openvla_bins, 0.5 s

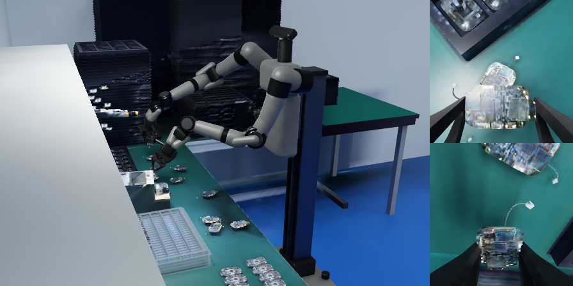R -322 -3 2237, -9 85 51, -90 15 -42, 36. L -250 103 1961, -53 70 47, 36 -32 88, 65. Camera 829, 0 -94 -34

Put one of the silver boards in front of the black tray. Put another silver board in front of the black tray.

118 132 161 128 131 129 66 104 118 175 128 146 134 146
